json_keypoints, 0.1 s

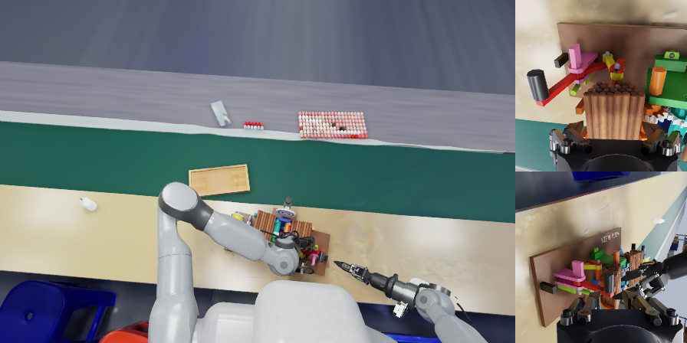R 253 -248 191, 40 78 -49, 8 50 86, 34. L 360 -117 137, 45 -31 -84, 17 95 -26, 88. Camera 69 37 1256, 44 2 -90, 8 -100 1
{"right": {"points": [205.2, -341.8, 248.8, 250.9, -261.8, 167.3, 255.4, -235.1, 213.9]}, "left": {"points": [306.0, -80.8, 238.0, 369.0, -66.1, 123.5, 351.1, -168.6, 151.1]}}

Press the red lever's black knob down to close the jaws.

{"right": {"points": [205.2, -341.7, 248.9, 250.9, -262.0, 167.0, 255.5, -234.9, 214.2]}, "left": {"points": [307.6, -78.9, 244.2, 368.5, -62.5, 128.4, 352.3, -166.9, 156.7]}}
